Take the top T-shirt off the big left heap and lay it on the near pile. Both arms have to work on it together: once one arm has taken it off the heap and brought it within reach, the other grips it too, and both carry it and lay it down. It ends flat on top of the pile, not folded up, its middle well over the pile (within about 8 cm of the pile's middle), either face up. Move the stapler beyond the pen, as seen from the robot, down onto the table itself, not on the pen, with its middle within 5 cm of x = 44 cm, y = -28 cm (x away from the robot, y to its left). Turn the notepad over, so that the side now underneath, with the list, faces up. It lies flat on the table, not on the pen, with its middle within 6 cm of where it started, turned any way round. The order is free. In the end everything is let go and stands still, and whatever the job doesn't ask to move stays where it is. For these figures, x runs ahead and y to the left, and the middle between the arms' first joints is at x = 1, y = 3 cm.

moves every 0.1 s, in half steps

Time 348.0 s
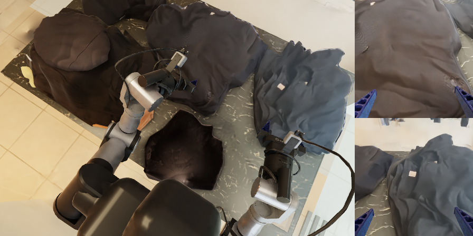C572 R602694305538529588592502460104e555713201 L510692362554558561576499435104e446700294

R498510479494498502500
R494520457486496504500
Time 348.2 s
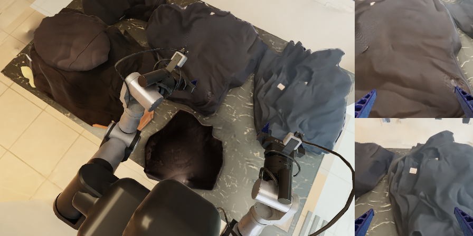C572 R601696302536533587592502461104e557713199 L510692362554558561576499435104e446700294

R496530424478496505493e542490441
R491538404475494507493e545486428
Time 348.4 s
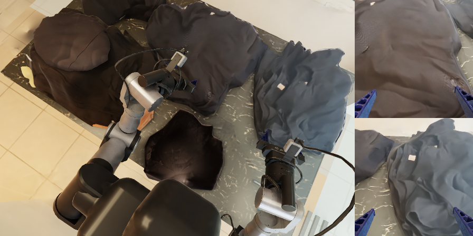C572 R600699294533541585593501463100e560712193 L510692362554558561576499435104e446700294

R491544393470494506491
R490544391469494509494
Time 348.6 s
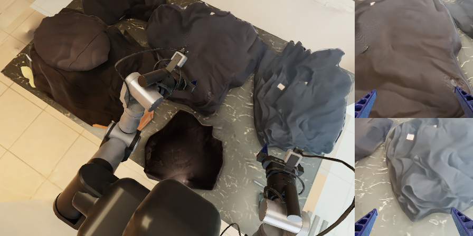C572 R598704282529552580594500466094e564711186 L510692362554558561576499435104e446700294

R491542388469494509492
R493544388468494507494
